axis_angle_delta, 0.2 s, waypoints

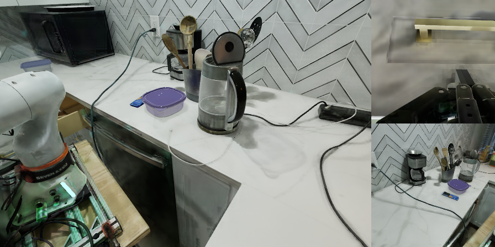R 522 31 -85, 14 -69 -71, 98 20 -1, 0. Camera -599 -59 403, 63 -53 -57, -66 -75 -2

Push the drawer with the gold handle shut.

position: 2.2 -7.7 0.3; rotation: -0.93 -0.35 0.10 1.3
